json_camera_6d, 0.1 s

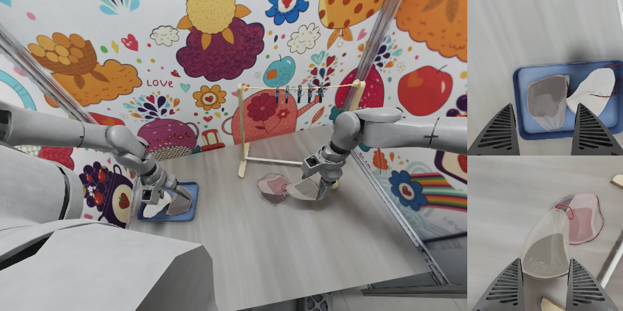R 311 128 752, -2 63 77, -32 -74 60, 91. L -255 185 834, 14 57 81, -98 0 17, 118. Base. Head 15 55. Camera 819, -14 -59 -80
{"right": {"position": [0.311, 0.128, 0.752], "rotation": [-0.949, 0.230, -0.217, -0.316, -0.738, 0.597], "gripper": 0.091}, "left": {"position": [-0.255, 0.185, 0.834], "rotation": [-0.103, 0.819, -0.565, -0.985, -0.004, 0.175], "gripper": 0.118}, "base": [0.000, 0.000, 0.000], "head": [0.258, 0.952]}

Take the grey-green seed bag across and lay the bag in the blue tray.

{"right": {"position": [0.311, 0.127, 0.752], "rotation": [-0.949, 0.229, -0.216, -0.314, -0.737, 0.599], "gripper": 0.084}, "left": {"position": [-0.230, 0.178, 0.838], "rotation": [-0.212, 0.823, -0.528, -0.966, -0.095, 0.240], "gripper": 0.120}, "base": [0.000, 0.000, 0.001], "head": [0.258, 0.949]}
